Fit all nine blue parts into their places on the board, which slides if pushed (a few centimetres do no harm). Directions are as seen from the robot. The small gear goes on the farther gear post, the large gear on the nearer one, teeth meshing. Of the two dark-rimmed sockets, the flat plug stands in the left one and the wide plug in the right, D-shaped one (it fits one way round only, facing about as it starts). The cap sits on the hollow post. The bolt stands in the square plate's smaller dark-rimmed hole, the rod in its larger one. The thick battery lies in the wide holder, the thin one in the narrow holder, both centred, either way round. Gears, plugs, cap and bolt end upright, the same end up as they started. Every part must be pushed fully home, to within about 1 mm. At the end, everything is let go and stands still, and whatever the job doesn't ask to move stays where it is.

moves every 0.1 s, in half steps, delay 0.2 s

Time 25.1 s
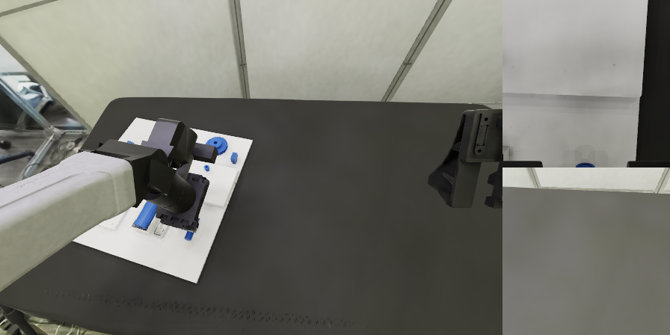C555 R566574293503565576600500496073 L459621300506597524596501473012

L461502489482510502490
L471504489486508501490
L476506494492508499490
L476508498494506497490
L480508502
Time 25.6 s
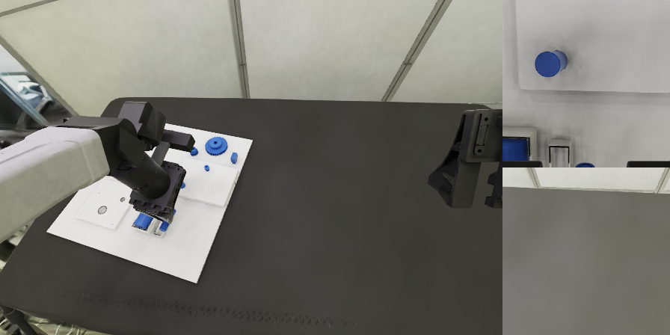C555 R566574293503565576600500496073 L448619301503599517596502471012

L484508503
L490510505
L492514503
L494516503
L496516504
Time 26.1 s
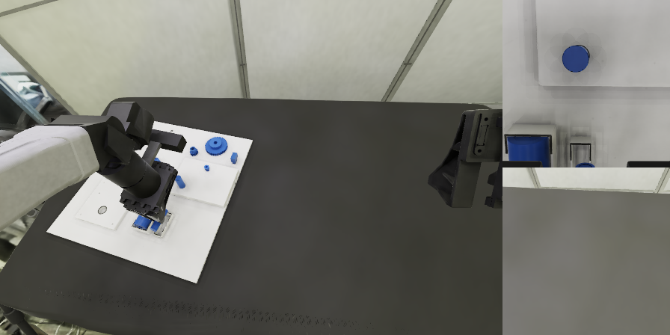C555 R566574293503565576600500496073 L444620302504599515595501470012

L500512504
L502510504
L504510504
L504510504
L504510504
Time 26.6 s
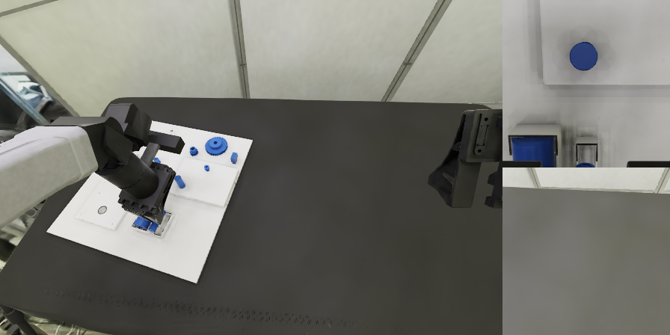C555 R566574293503565576600500496073 L443621302504599514595501469012

L502508502
L502506500
L500504498
L500504496
L500504496
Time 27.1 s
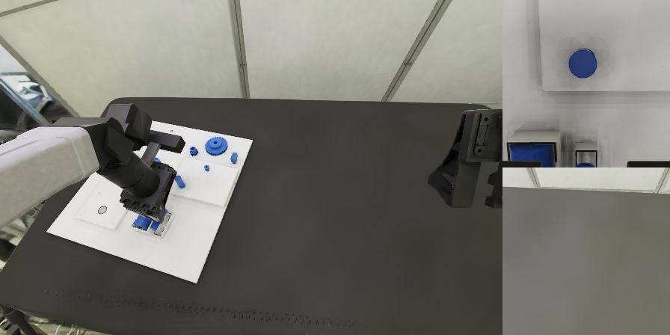C555 R566574293503565576600500496073 L444622303505599516595500469012

L499504494
L499504494
L498502496
hold
hold
hold
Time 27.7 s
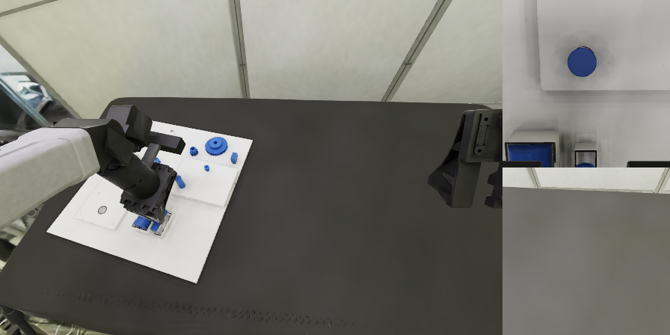C555 R566574293503565576600500496073 L443622303505599515595500469012

L500506498
L500512498498500502490
L500512498
L500514500496498502490
L500512502
L500510504
L502508504
L501502506
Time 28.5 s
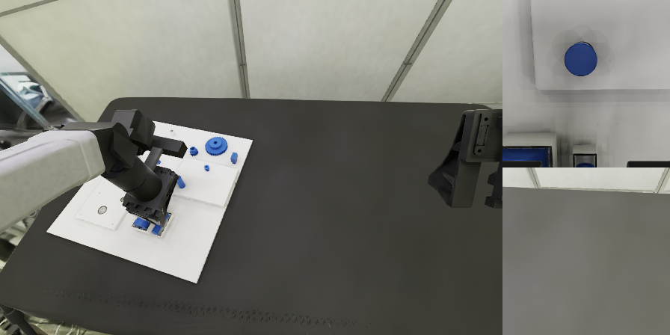C555 R566574293503565576600500496073 L443625302505599512595499469012

L501502506
L500502504
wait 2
L501500506
L503500510504500500490
L503500512
L505498514506500501490
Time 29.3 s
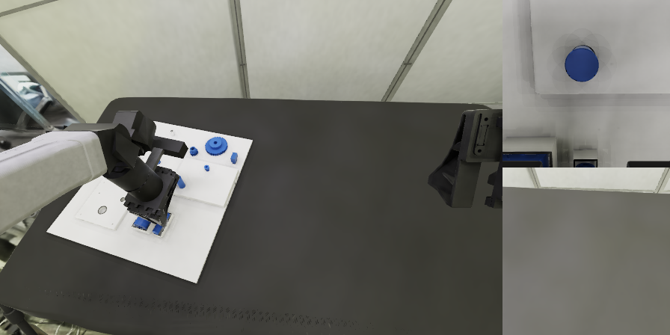C555 R566574293503565576600500496073 L443626302505599512595499469012

L505500512
L505500512
L503504512
L501506510
L501506508
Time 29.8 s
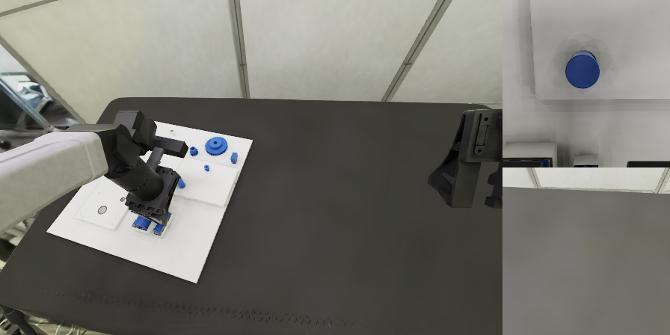C555 R566574293503565576600500496073 L444627303505599513595499469012

L501506508502498500490
L501508506
L502506504500500500490
L502506504
L502506504
L502506504
L501506506
L502506504
L502506504
L502506504
L499506506
L500506504
L500506504
L500506504
L500506504
L500506504
L500496500500500500514
L498486496500500500512
L498486496500500500513
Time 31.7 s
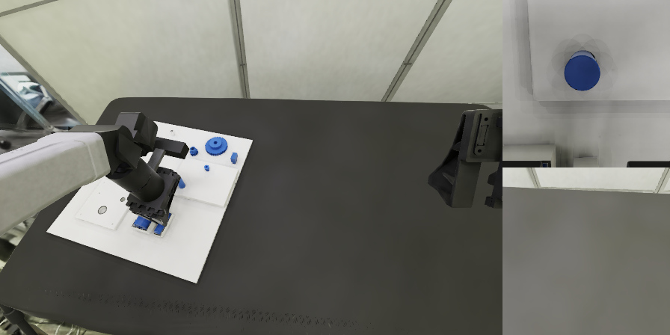C555 R566574293503565576600500496073 L444627303506599512595498469019

L490488499
L490488499
L490488499
L490488499
L490484501
L490480501
L492466501
L492452501
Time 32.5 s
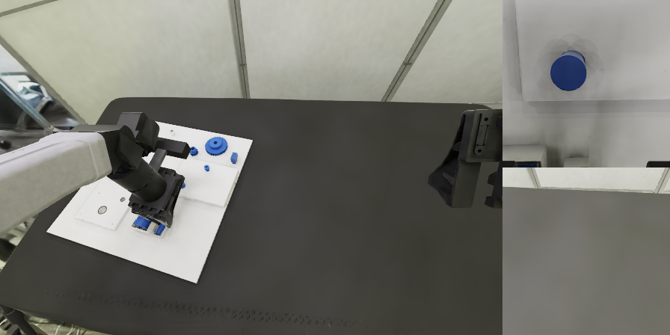C555 R566574293503565576600500496073 L445627303507599512595497469025

L504448518516494499500
L513452533531490495500
L517456538541484493500
L521456542549482490500
L522458546553480490509
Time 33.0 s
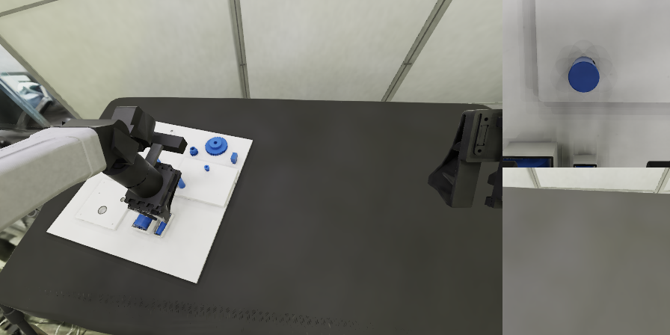C555 R566574293503565576600500496073 L444624305506598519596499472025

L522460548551480490509
L522464546543484492505
L520464544537488491500
L519464538533490493500
L517464532529490492500
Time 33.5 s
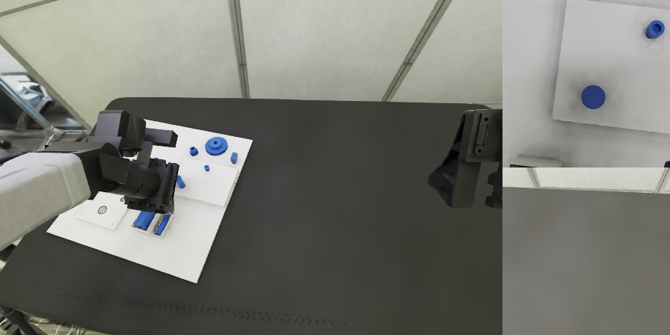C555 R566574293503565576600500496073 L446622310506591541598501482033

L518464528529490494500
L518464528529492494500
L516466519523494494500
L513466515518496496500
L509468511514496495500
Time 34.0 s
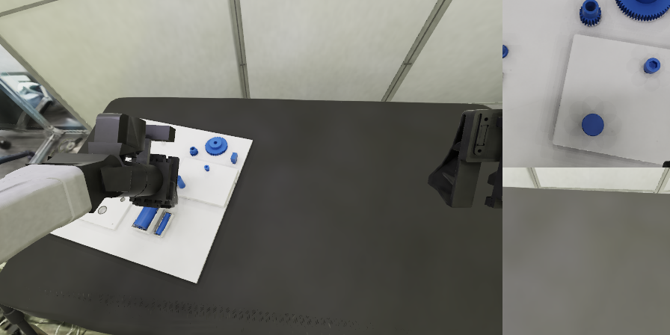C555 R566574293503565576600500496073 L448621314506586552599501487033

L510470505510498497500
L510472501508500497500
L510474501508500497500
L508476499506500497500
L506486499
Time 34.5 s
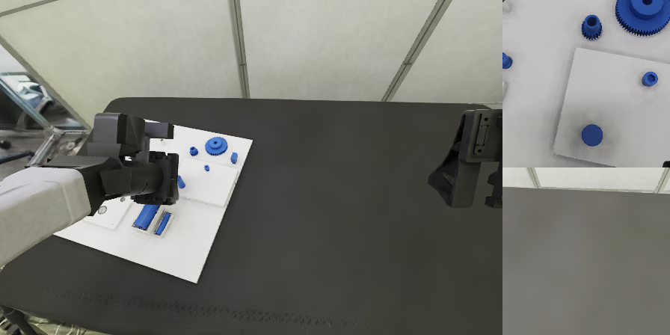C555 R566574293503565576600500496073 L448619316506583555599501489033

hold
L502504498
L500506498
L500506498
L500506498
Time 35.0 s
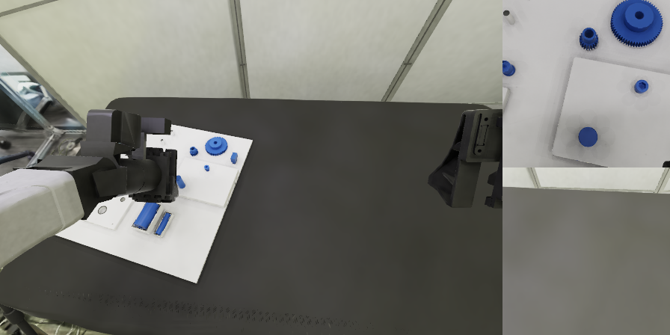C555 R566574293503565576600500496073 L449616316506582557599500489033

L498504498
L498504498
L498504498
L500504498
L498504498
L502506520
L504508543
L504506543
L506506547
L505506541
L504506545
L505508541
L505504537
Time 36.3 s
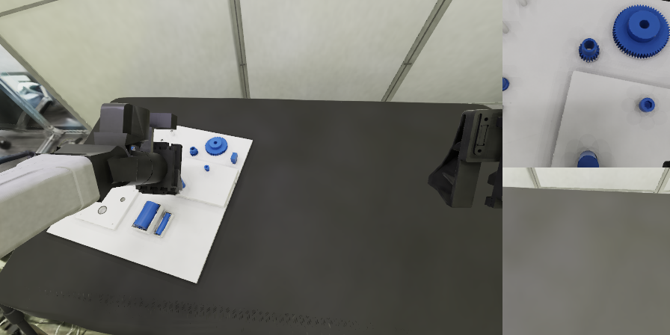C555 R566574293503565576600500496073 L450621323506583555599500489033

L503502532
L503502530506500501500
L504506528506500501500
L504508528506500501500
L504508526506500501500
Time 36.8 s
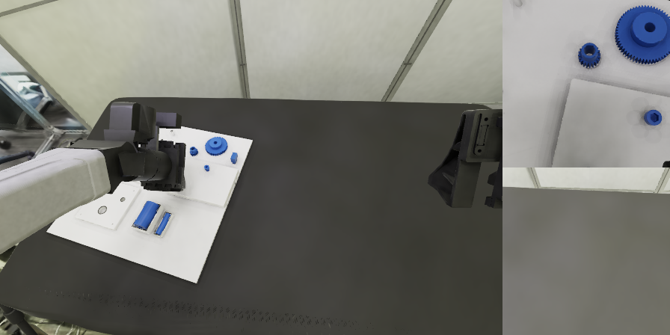C555 R566574293503565576600500496073 L450623325506584555599500489033

L504502524506500501500
L504498522506500501500
L504496520
L504496518
L503496516
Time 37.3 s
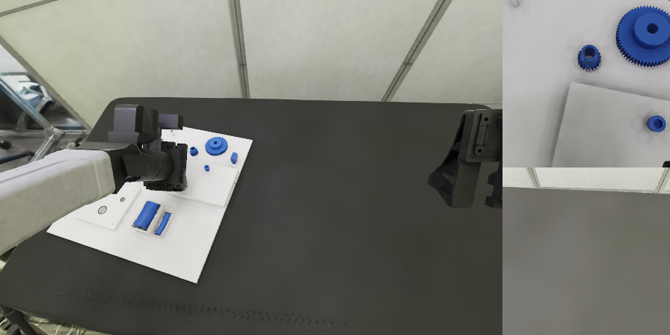C555 R566574293503565576600500496073 L450624326506583555599500489033

L503496516
L503496516
L501494514
L501494508
L500496504
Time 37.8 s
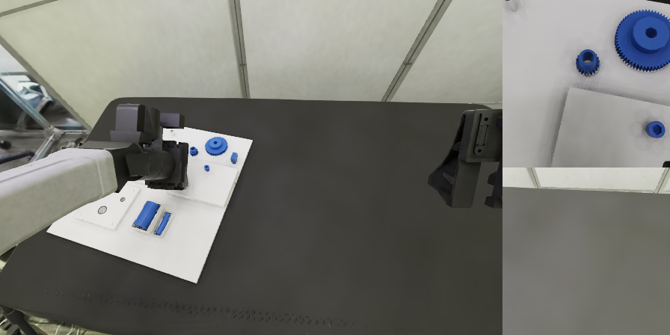C555 R566574293503565576600500496073 L451624328506582556599500489033

hold
hold
L500500500500500500467
L500500498500500500467
L500500498500500500481
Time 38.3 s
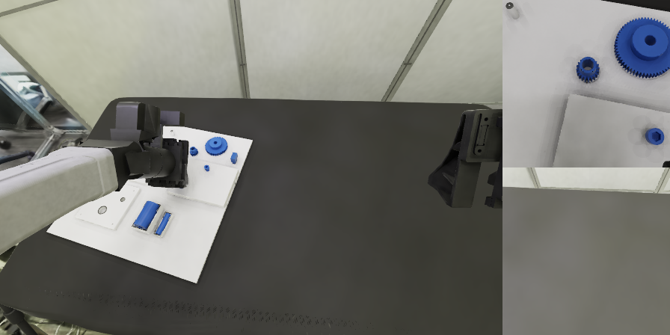C555 R566574293503565576600500496073 L451624328506582557599501489019

L498500498500500500488
L498500498500500500488
L498500498500500500488
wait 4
L500494498
L498490498
L498480498502502498490
L500472496504502498490
L502458496506502499490
L500444496510502499490
L500450496508500499490
L500462496
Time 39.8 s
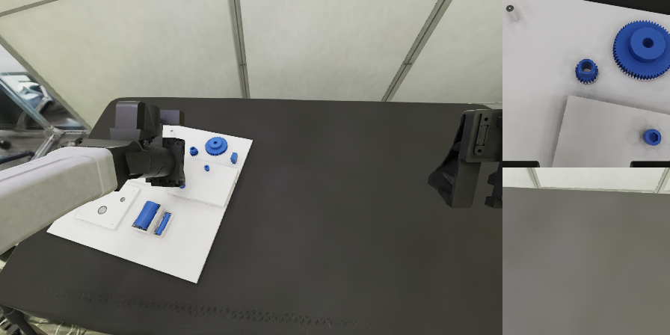C555 R566574293503565576600500496073 L451622328506581558599500489013

L501478494
L501486492
L501486494
L501488494
L501490494
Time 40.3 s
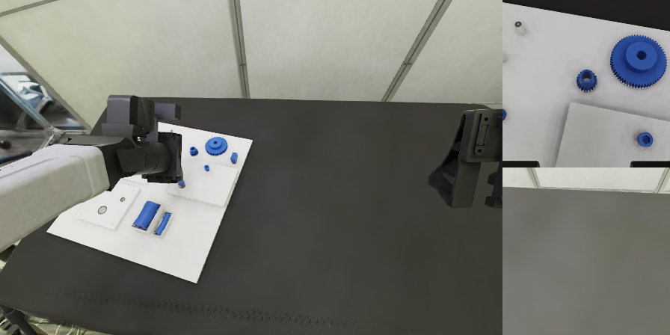C555 R566574293503565576600500496073 L451618328506580560599501489013

L500494496
hold
hold
hold
hold
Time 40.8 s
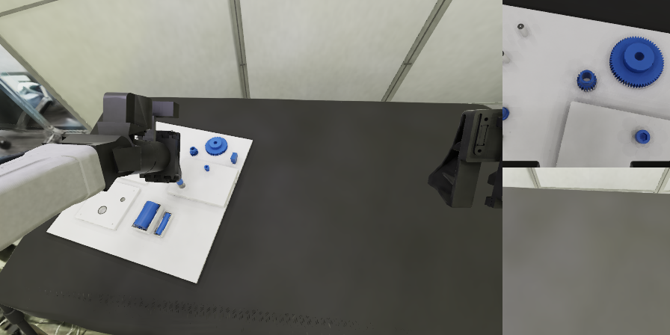C555 R566574293503565576600500496073 L451617328506580560599501489013

hold
L482502496498496500490
L463504491496492500490
L435506482490482499490
L416506475486474499490
L428506474486476499490
L430504474484472499490
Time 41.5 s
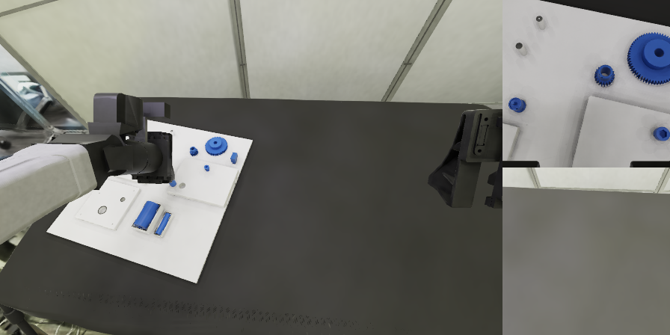C555 R566574293503565576600500496073 L443617326502582558600500496013

L430500476482466496490
L445496483486472497490
L433500484486470499490
L426512478482468498490
L434516476482470498490
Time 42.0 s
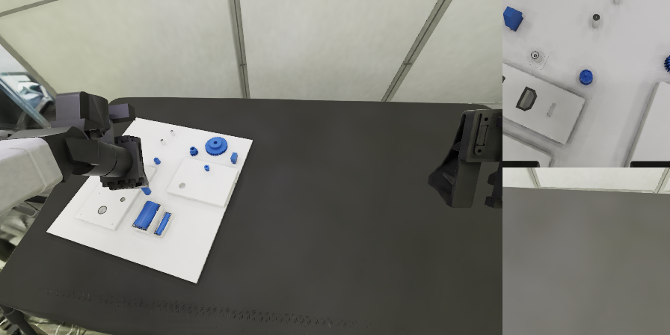C555 R566574293503565576600500496073 L430616322494586551599499513013

L426520476484474501490
L430526476484482501490
L434528476486486499490
L439526483488490499490
L459522488490494499490
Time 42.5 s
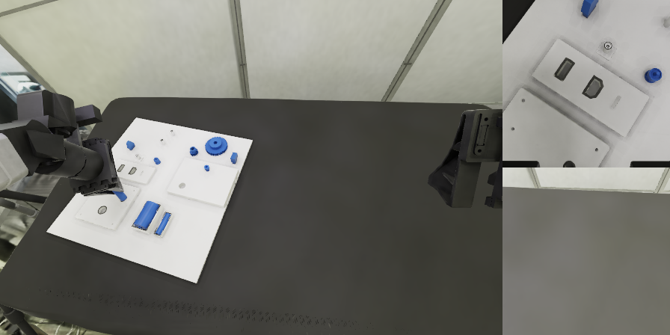C555 R566574293503565576600500496073 L416616318487589543596500529013

L468520495492500499490
L472520498494502499490
L472520498
L472522496
L476522498
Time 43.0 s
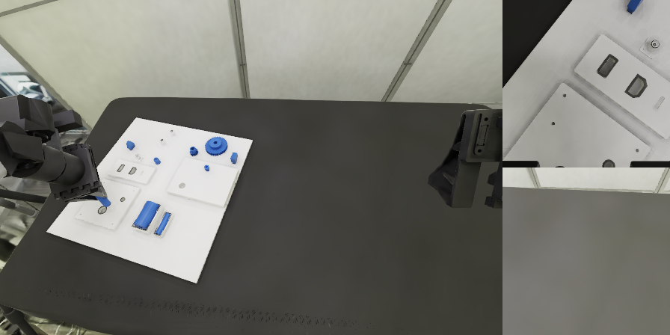C555 R566574293503565576600500496073 L409616315485590541594501533013

L480522498
L482522498
L482522498
L486522501
L492522503
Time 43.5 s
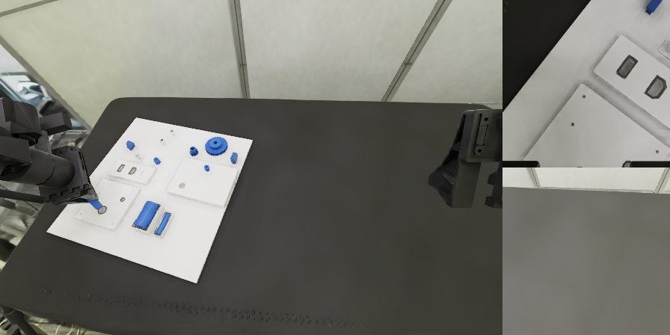C555 R566574293503565576600500496073 L405616314485590541594501533013

L496522504
L498520504
L498520504
L498520504
L496518504
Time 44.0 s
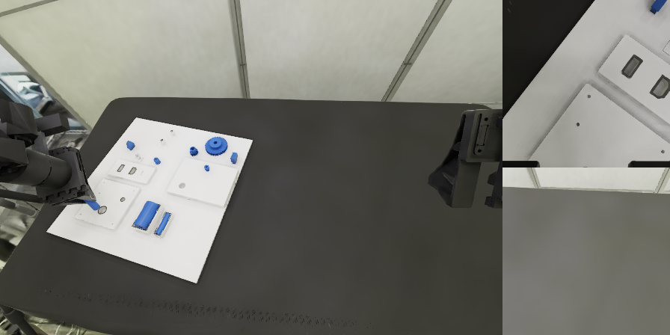C555 R566574293503565576600500496073 L404617314485590540595501532013

L496510504
L498500504
L497496506
L500496504
hold
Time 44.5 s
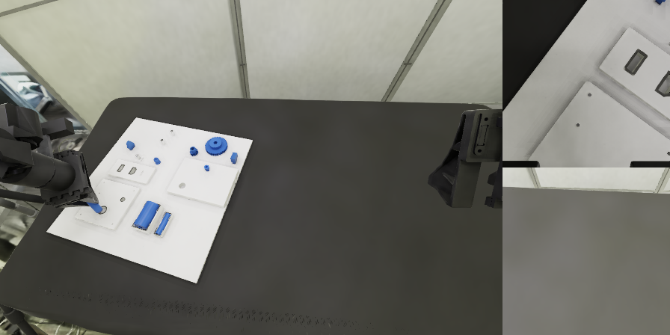C555 R566574293503565576600500496073 L404619314486591539595501532013

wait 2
L500504500
L500510500498500500490
L500516500
L500522500
L500524500496500500490
L500524498
L502522496
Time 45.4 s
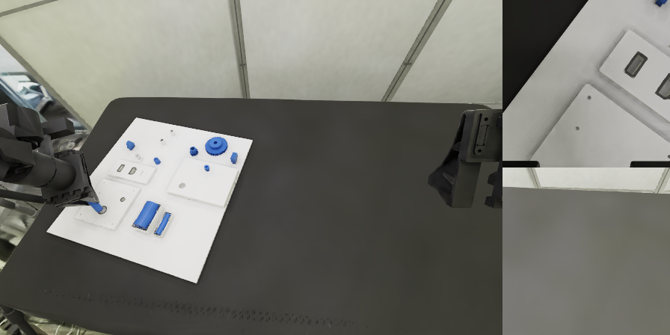C555 R566574293503565576600500496073 L404620315486591538595501532013

L502518496
L500516498
L500516500
L500518502
L500516504
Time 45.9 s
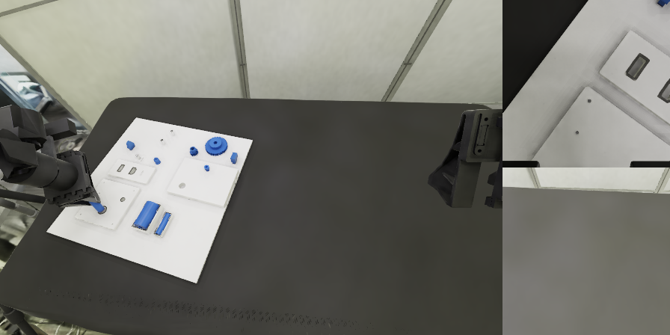C555 R566574293503565576600500496073 L403622315486591538595501532013

L500510504506500503490
L500506502514500505490
L500508498521500508490
L500506496529500511490
L501506494527500510490
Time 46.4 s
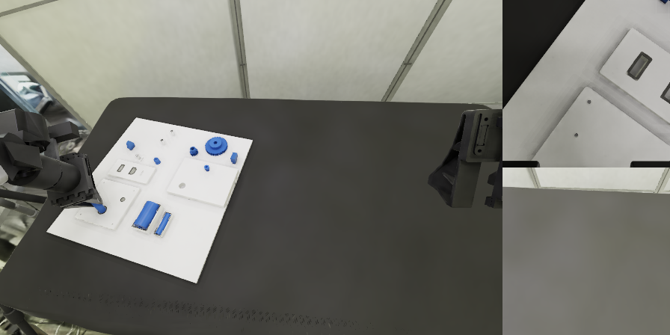C555 R566574293503565576600500496073 L404623315486590541595501532013

L501508494525500510490
L500506496516498505490
L500504496510498505490
L500504496
L500504496
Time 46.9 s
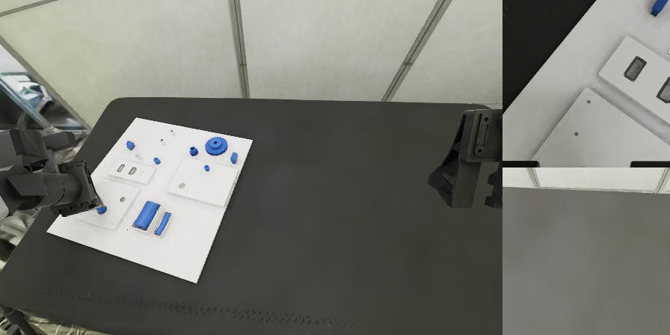C555 R566574293503565576600500496073 L404624314482583553595501531013

L502504496
L500504496
L502504496
L500504496
L500504496
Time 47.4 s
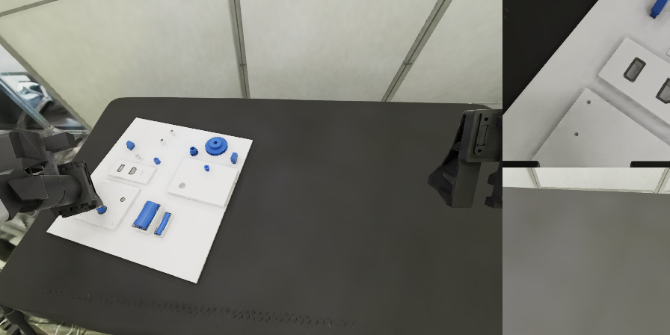C555 R566574293503565576600500496073 L404624314481582554595501531013

L500504496
L500504496
L500504496
L498504496
L500504496
L500504496
L500498500498500500519
L498490502500500500519
L498490502500500500520
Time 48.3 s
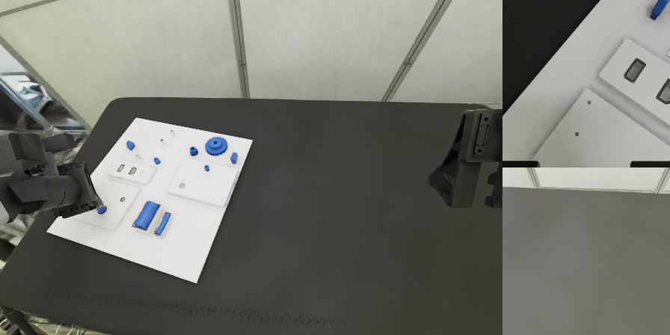C555 R566574293503565576600500496073 L404624314481581555595501532013

L502490504
L502490504
L502490504
L502490504
L504478502
L504464502
L502446502
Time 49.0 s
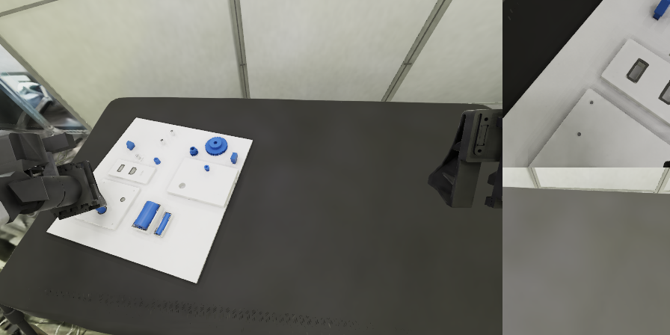C555 R566574293503565576600500496073 L404624314480582554595501532033

L499428506
L501422508506502501500
L501422506506502501500
L533440509504508498500
L561458511502512498500
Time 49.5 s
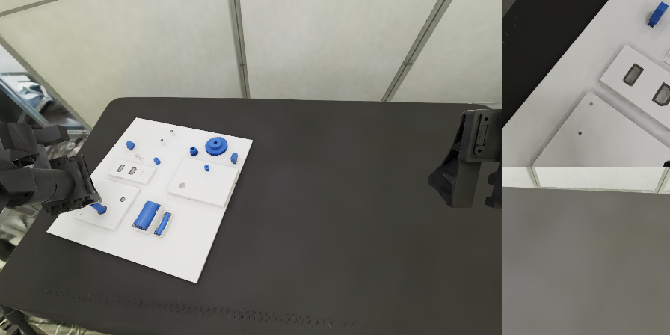C555 R566574293503565576600500496073 L403617314480582554595501532033

L565470512500512498500
L575476516502516498500
L573476518504518500500
L578476523504520500500
L557476519504514500500
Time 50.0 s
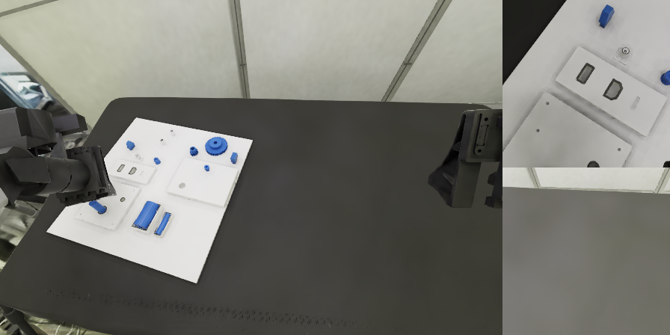C555 R566574293503565576600500496073 L416615316486583554597501523033

L560480521504518498500
L564484524504520498500
L576490527504526498500
L562492523504522500500
L566498524502522500500
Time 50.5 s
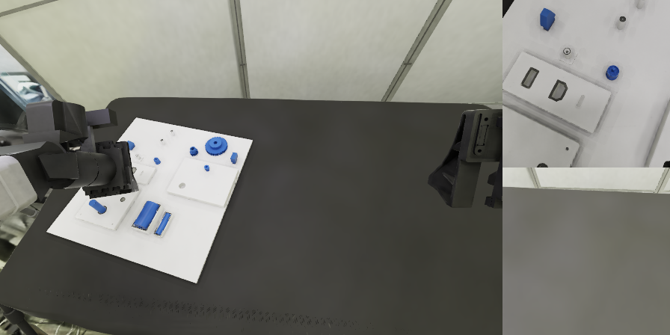C555 R566574293503565576600500496073 L429614319493582556599501511033

L570502528502524500500
L579504533502528500500
L564502528504524498500
L566500528504524498500
L564498530504522498500
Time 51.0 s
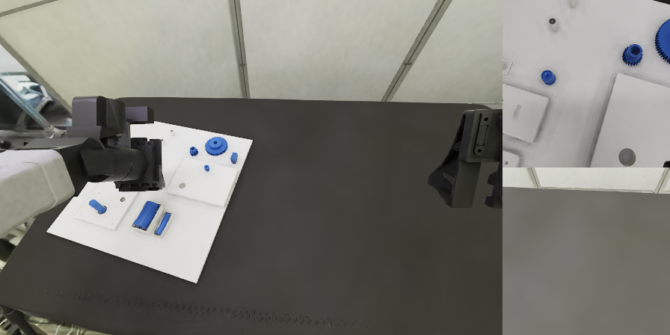C555 R566574293503565576600500496073 L444616321501583556600501496033

L565498534504522498500
L564500530504520498500
L548498522504516498500
L538496521504512498500
L532494523504510498500
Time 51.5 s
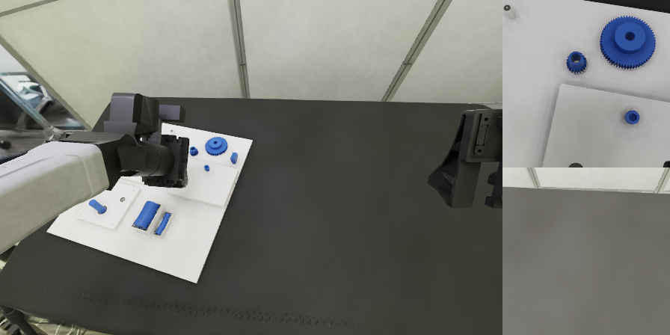C555 R566574293503565576600500496073 L455618324507583555599501485033

L532494523506510499500
L530494521504510498500
L529496518504508498500
L527496518504508498500
L527496518504508498500
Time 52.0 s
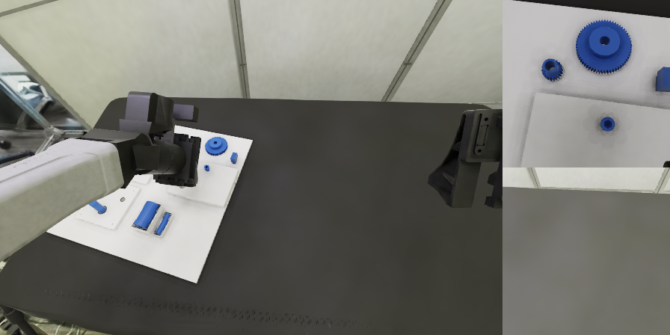C555 R566574293503565576600500496073 L459618325509583555598501482033

L525494518504506498500
L520492520504506498500
L515492517504504498500
L509492515
L509494513
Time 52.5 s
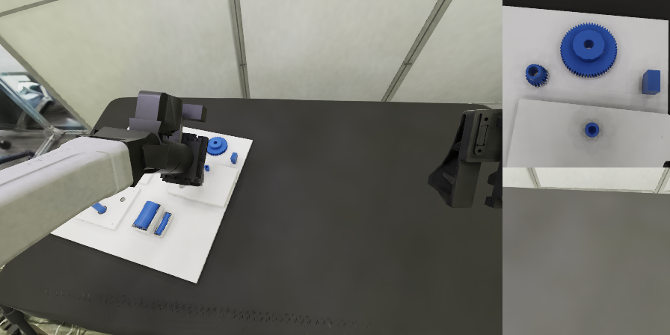C555 R566574293503565576600500496073 L462618326510583555598501480033

L509494513
L509494513
L507494513
L505496508
L504498504
hold
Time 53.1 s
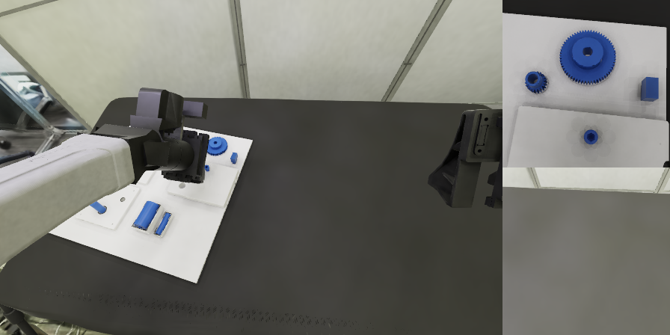C555 R566574293503565576600500496073 L462618327511582556598501480033

hold
hold
hold
hold
L506502521
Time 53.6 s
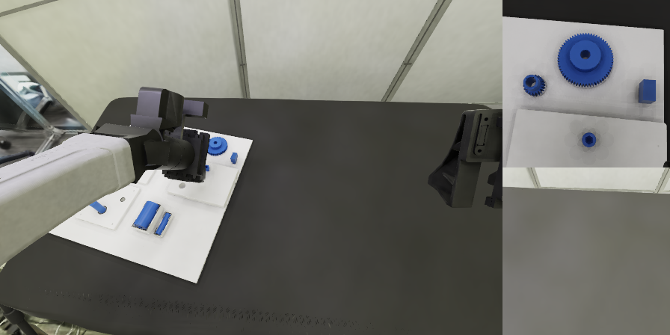C555 R566574293503565576600500496073 L463618328511582556598501479033

L511504541
L509504537
L504514524
L501520512
L503524514
L501522514
